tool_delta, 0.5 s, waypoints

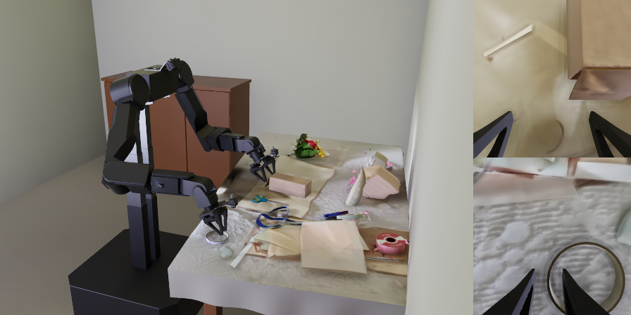R -51 779 1377, 40 90 -17, -38 0 -92, 29. L 148 770 1851, 47 83 -30, -54 0 -84, 83. Camera 795, 0 34 94, 100 0 0

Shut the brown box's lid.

R520473441500500500501 L531502517500502500513
